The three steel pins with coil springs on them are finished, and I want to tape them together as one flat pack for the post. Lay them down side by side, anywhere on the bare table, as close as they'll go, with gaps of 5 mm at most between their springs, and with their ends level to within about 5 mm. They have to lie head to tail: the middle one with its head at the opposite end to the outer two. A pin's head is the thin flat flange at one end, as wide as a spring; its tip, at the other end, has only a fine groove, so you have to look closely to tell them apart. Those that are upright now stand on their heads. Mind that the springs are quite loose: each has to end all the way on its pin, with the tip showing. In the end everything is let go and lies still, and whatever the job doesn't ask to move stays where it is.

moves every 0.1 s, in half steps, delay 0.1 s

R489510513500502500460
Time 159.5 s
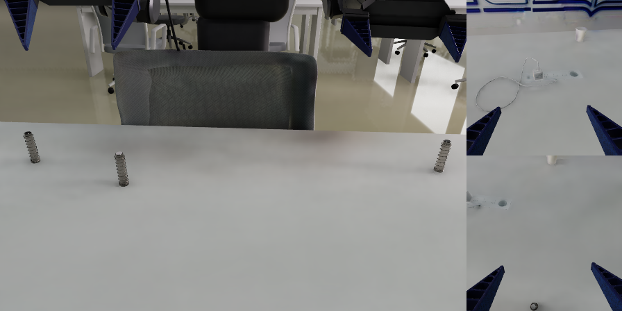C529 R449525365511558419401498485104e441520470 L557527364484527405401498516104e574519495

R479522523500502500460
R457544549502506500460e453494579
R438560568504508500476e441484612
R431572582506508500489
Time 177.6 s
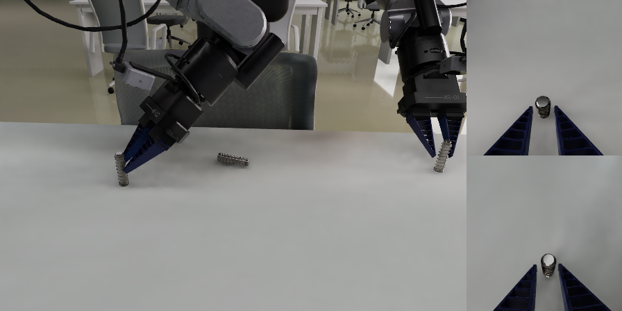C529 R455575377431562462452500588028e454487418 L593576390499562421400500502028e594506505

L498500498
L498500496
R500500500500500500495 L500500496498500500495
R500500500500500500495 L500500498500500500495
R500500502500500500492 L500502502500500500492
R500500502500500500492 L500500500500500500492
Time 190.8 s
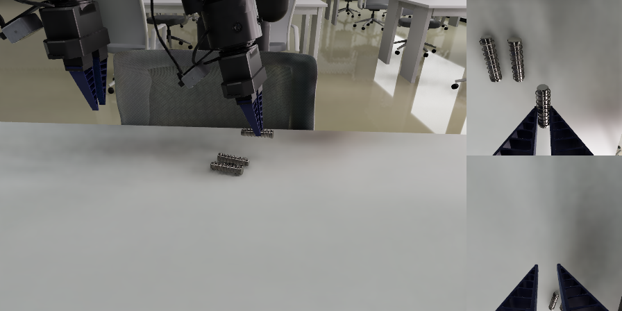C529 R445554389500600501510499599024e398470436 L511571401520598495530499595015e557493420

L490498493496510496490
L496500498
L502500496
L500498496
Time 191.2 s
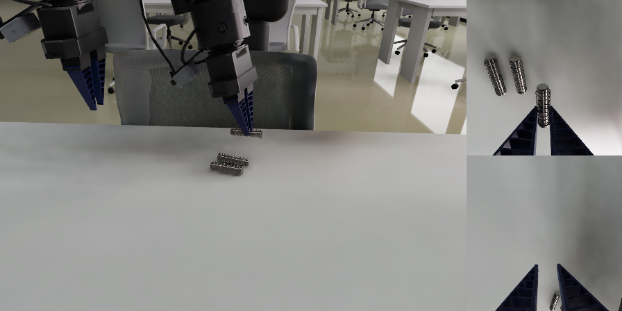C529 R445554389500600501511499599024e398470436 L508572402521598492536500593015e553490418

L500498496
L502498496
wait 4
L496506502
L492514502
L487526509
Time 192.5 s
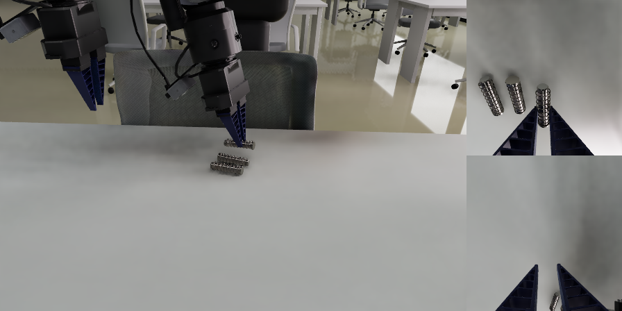C529 R445554389500600501510499599024e398470436 L505579403520598492536500593015e548490419

L504520500505498510490
L504512500502500508490
L500506502502500506490
L498504502
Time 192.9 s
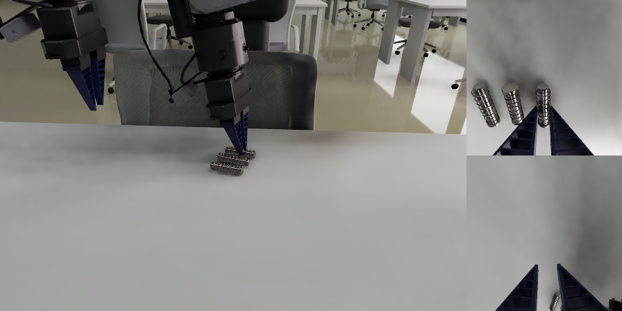C529 R445554389500600501510499599024e398470436 L505582403515599494535500594015e551491419

hold
hold
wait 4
L500502502500500500514
L500502502500500500509
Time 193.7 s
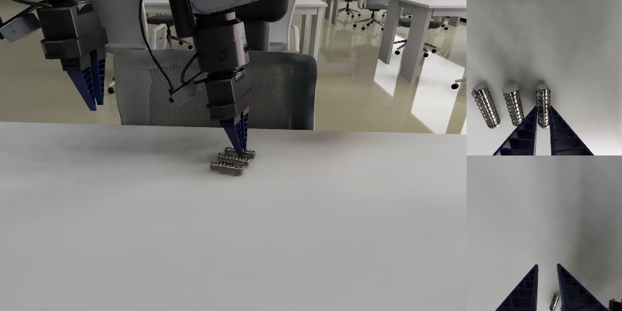C529 R445554389500600501510499599024e398470436 L505583403514599494535500594017e552491419

L500500502500500500506
hold
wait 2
L500494500500500502500
L500490498502500504500
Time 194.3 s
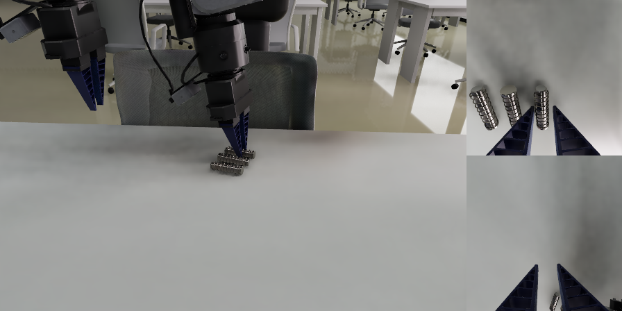C529 R445554389500600501510499599024e398470436 L505583403514599494535500594024e553491419

L500480498504500508500
L498470498505500512500
L494472492503500512540
L489478487503500512540
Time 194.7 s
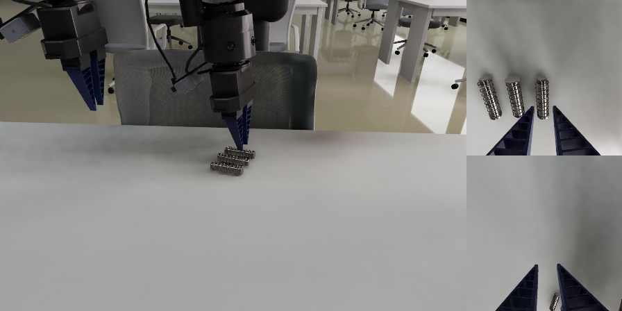C529 R445554389500600501510499599024e398470436 L505579403509600497535500594024e557490418

L489486483502500508540
L489490477502500506540
L489496477502500506528
L489498477502500506512
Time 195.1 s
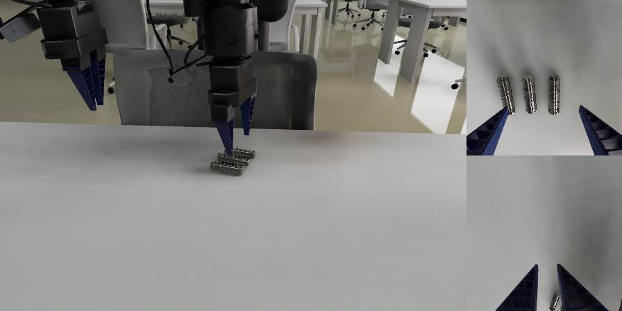C529 R445554389500600501510499599024e398470436 L503576399502600499536500593091e559488417

L491510485
L493520488
L498530494
L502534498
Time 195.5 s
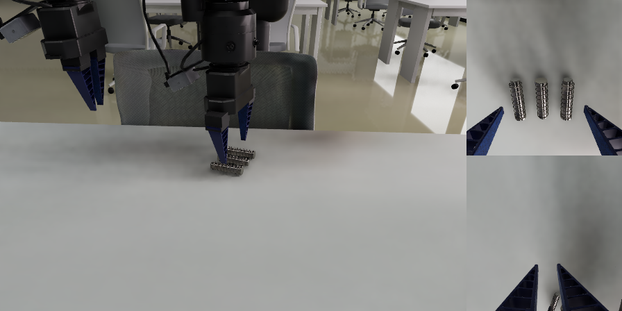C529 R445554389500600501510499599024e398470436 L501578396500600500536500593097e557489417

L502524502
L502514502
L500506500500500500460
L502504500500500500460
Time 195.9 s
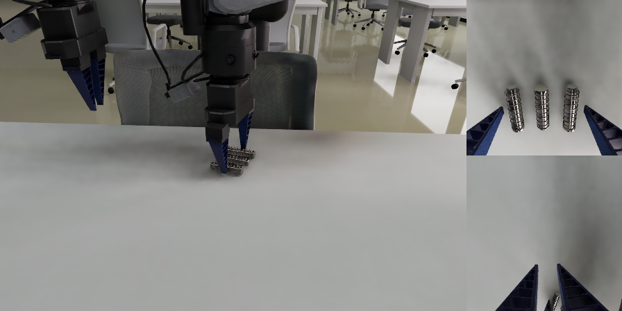C529 R445554389500600501510499599024e398470436 L501582396500600500536500593090e556491418

L500502500500500500466
L500502500500500500485
L500500500500500500495
hold
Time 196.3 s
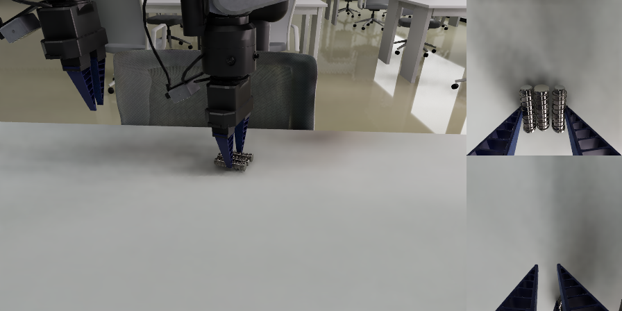C529 R445554389500600501510499599024e398470436 L501583396500600500536500593051e556491418

hold
hold
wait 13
L500500500500500500513
L500500500500500500513
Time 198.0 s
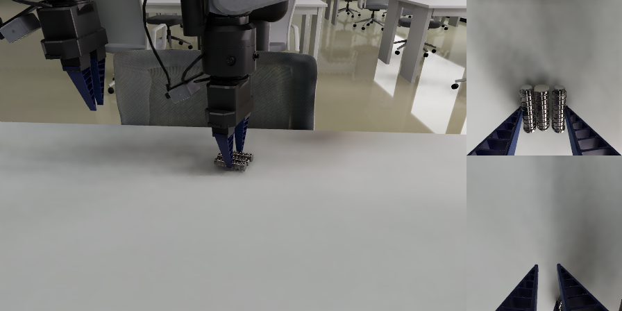C529 R445554389500600501510499599024e398470436 L501583396500600500536500593053e556491418

L500500500500500500508
hold
hold
hold
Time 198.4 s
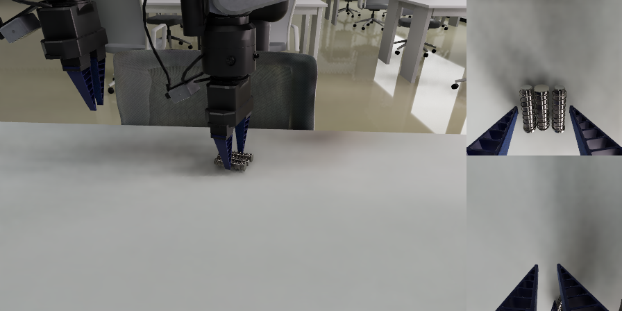C529 R445554389500600501510499599024e398470436 L501583396500600500536500593063e556490418

hold
L500492500
L500482500
L502460496
L502442496
L502434494
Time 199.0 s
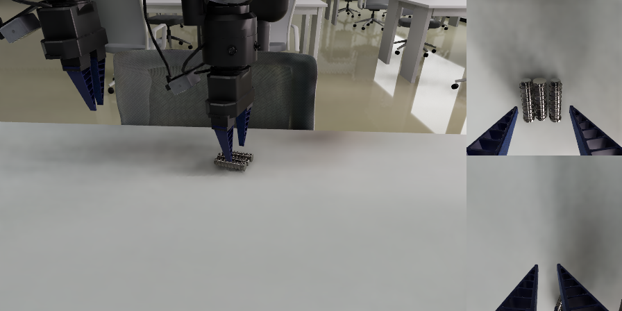C529 R445554389500600501510499599024e398470436 L502577396501600500536499593063e558488417

L504432494
L506448494
L504464494
L502484498
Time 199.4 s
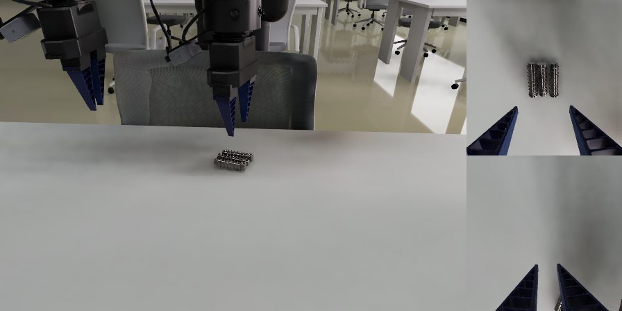C529 R445554389500600501510499599024e398470436 L503566395500600500536500593063e561484414

L500494496
hold
hold
hold
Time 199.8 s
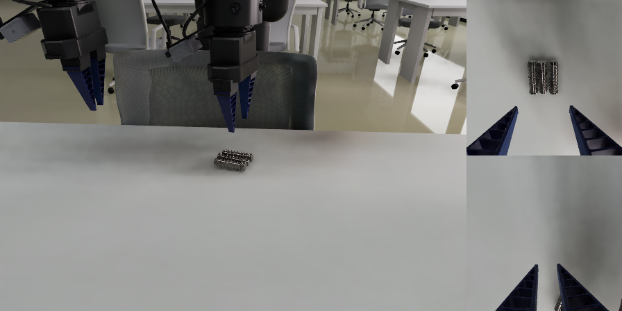C529 R445554389500600501510499599024e398470436 L503564395500600500536500593063e561483414

hold
hold
hold
hold
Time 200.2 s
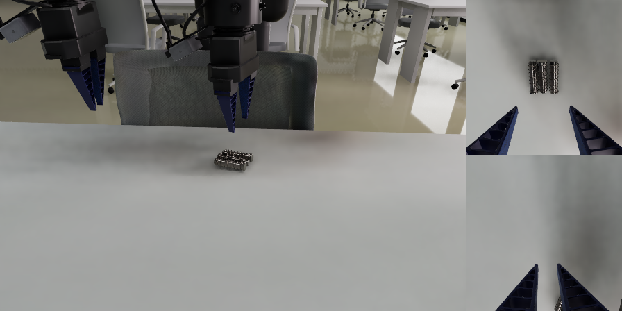C529 R445554389500600501510499599024e398470436 L503564395500600500536500593063e561483414

hold
hold
hold
hold
